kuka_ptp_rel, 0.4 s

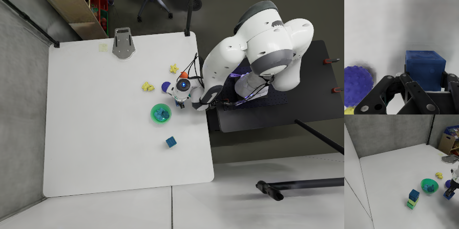R joints 4 30 -1 -141 1 172 -6, 460 26 78, 1 0 -100, -15 99 0, 48. Camera 543 276 1131, -2 -15 -99, -99 12 0

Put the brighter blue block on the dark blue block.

PTP_REL {A1 1.32, A2 -12.57, A3 1.60, A4 0.30, A5 -1.67, A6 -12.87, A7 0.07}
GRIP(8.0)
